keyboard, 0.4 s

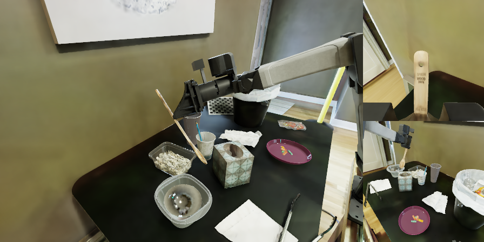R -23 246 510, -96 26 -9, -3 23 97, 17. Camera 546, -1 46 89, 100 3 0

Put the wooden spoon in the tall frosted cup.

> d2 r29 w51 i2 e4 j5 x17
